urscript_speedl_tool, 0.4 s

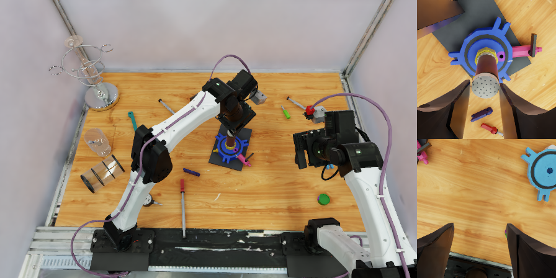R 284 759 376, -14 82 56, 97 0 24, 62. L 70 817 511, 31 92 24, 61 0 -79, 31. Camera 962, -2 86 50, 100 2 0

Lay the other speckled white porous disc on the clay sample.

speedl(in_tool([0.000, 0.000, 0.000, 0.00, 0.00, 0.00]), a=5) # right
rq_move(83) # right
speedl(in_tool([0.000, 0.000, 0.002, 0.00, 0.00, 0.00]), a=5) # left
rq_move(255) # left
